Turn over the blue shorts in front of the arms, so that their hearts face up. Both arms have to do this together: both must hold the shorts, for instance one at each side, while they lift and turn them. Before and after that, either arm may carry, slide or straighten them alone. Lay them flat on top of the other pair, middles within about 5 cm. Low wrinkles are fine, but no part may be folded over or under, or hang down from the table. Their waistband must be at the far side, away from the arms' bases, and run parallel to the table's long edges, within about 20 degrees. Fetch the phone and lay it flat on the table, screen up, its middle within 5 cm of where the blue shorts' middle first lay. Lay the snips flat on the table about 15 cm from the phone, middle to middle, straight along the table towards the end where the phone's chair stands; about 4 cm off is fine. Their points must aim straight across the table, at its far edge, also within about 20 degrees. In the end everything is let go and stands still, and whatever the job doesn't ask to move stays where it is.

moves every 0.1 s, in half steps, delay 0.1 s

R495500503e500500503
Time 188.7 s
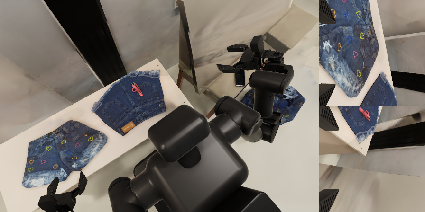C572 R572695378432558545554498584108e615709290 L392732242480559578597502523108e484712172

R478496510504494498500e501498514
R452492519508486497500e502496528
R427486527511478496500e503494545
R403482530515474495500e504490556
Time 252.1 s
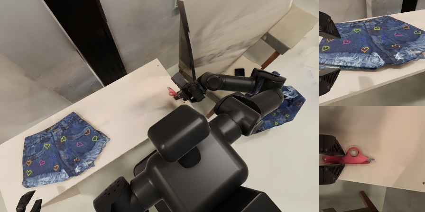C572 R526759352474593527571500570017e622686328 L355733215488569572515572433060e417642172

R502502501500500500493
R500502500500500500493
R500500500500500500493
R500488500
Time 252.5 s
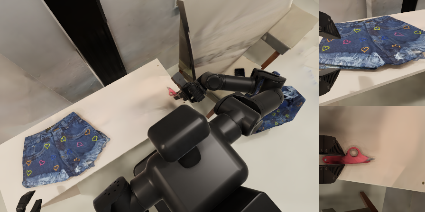C572 R526759352473593527571500570016e622686328 L355733215488569572515572433060e417642172

R501476498
R499474502
R497474503
R499470502
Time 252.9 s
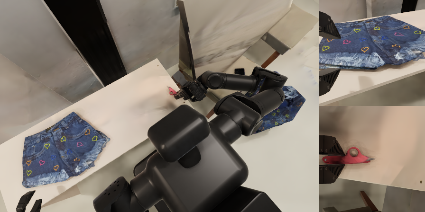C572 R526756352474593526571500570016e623684329 L355733215488569572515572433060e417642172

R497472503
R497484503
R497494500
R497496500
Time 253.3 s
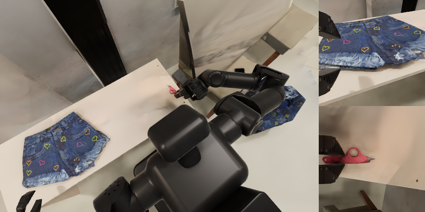C572 R526752352474593527571500570016e623683330 L355733215488569572515572433060e417642172

R497496500
R497496500
R497496500
R496498499e497502503
R489500501499502502490e492506506
R477502502497504503490e485512511
R466502505496506505490e477518514
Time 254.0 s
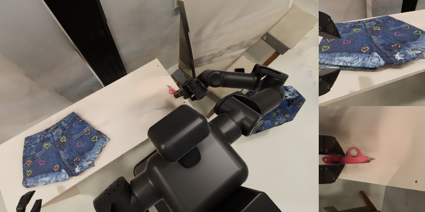C572 R524752352473593526572501569016e621684332 L355733215488569572515572433060e417642172

R456504505495504506490e469520521
R447502507495504506490e462520525
R441502507495504506490e455520530
R437500509496504505490e451516535
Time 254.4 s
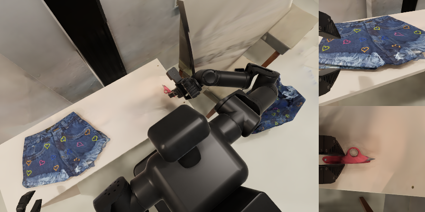C572 R516753353471593524574506567016e615687336 L355733215488569572515572433060e417642172

R438498507e446510538
R438496510e443504541
R441496513500500500490e443498541
R447496518503502497490e445492539
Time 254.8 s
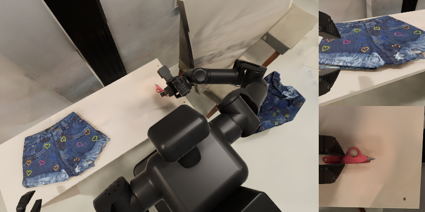C572 R504753354470593522575508566016e605688343 L355733215488569572515572433060e417642172

R455494522505500497490e448486539
R463492521507500495490e454482535
R472492523507500495490e458480530
R476494519507500495490e466482524
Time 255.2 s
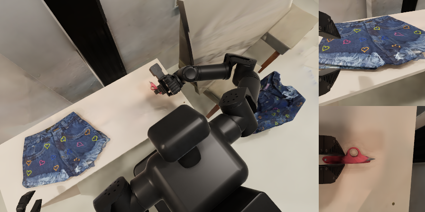C572 R496752358474593526576504565016e595686350 L355733215488569572515572433060e417642172

R484496518505500497490e474484517
R489496509e485490511
R496498505e493496505
hold
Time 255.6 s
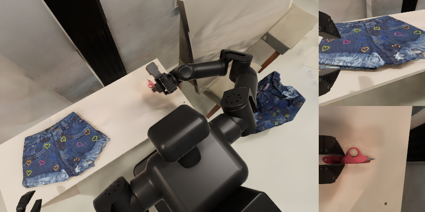C572 R494751361475593528576500565016e591683353 L355733215488569572515572433060e417642172

hold
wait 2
R499512502
R499524502
R501520498
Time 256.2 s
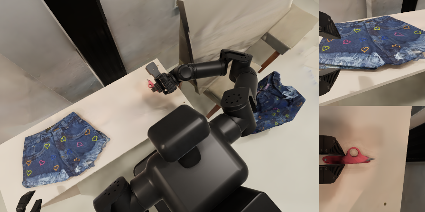C572 R493752361475592529576501565016e591683353 L355733215488569572515572433060e417642172

R504524495
R501528498
R503528497
R503518497
